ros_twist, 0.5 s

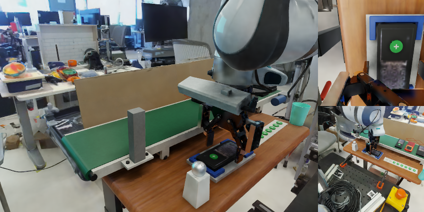R 490 60 22, 1 0 -100, 100 3 0, 76. Camera 251 422 295, 75 -55 -37, -59 -81 2

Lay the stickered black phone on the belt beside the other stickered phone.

twist: {linear: {x: -0.002, y: 0.000, z: 0.000}, angular: {x: 0.00, y: 0.00, z: 0.00}}
gripper: {position: 0.035}
